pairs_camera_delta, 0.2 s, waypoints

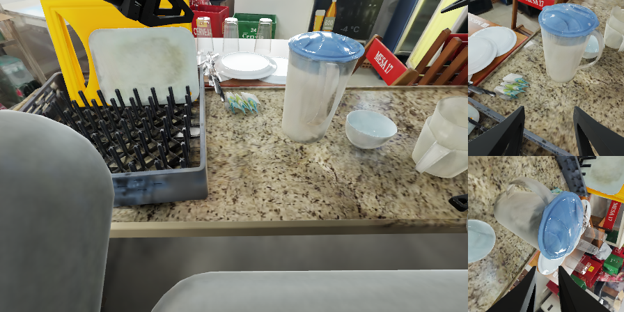R 331 -242 358, -59 21 78, -58 -78 -22, 19. L -88 -236 378, 74 0 68, 54 60 -59, 44. Base. Camera 447, 1 -71 -71

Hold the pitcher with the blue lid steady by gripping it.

R: position x=-1 y=-1 z=+0 rotation rx=+0.1 ry=-0.1 rz=-0.1 grip=+1 | L: position x=+0 y=+0 z=+0 rotation rx=-0.2 ry=-0.2 rz=-0.4 grip=+1 | base forward=+30 left=+2 turn_left=+0.1
